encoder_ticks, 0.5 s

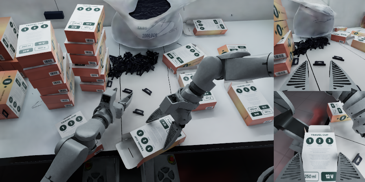R joints 35 -56 -150 -111 42 5 48, 355 -115 73, -22 50 -84, 92 39 -1, 117. L joints 91 20 25 -120 -20 38 10, 585 8 50, 83 -37 -41, -41 -91 0, 70. Camera 16 -10 804, 61 -5 -79, -8 -100 0
2442,1406,340,786,2529,2105,2591,117,3083,2280,2328,682,1819,2482,2162,70

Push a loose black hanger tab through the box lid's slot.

2426,1429,353,800,2509,2141,2603,114,3076,2277,2337,712,1825,2458,2155,69
